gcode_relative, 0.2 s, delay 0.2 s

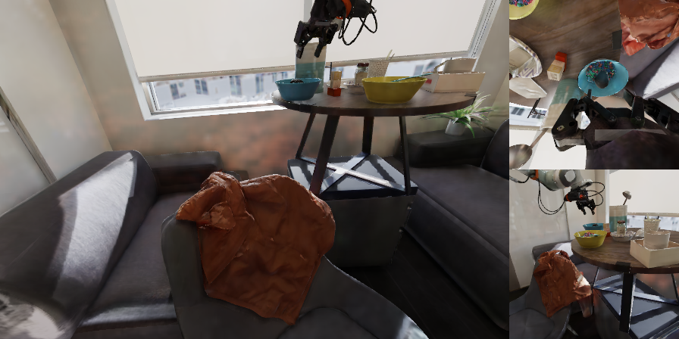R 793 -36 147, 46 -2 -89, 4 100 0, 72. Camera 177 522 148, 78 -41 -47, -49 -87 -6

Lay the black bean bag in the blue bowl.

M2
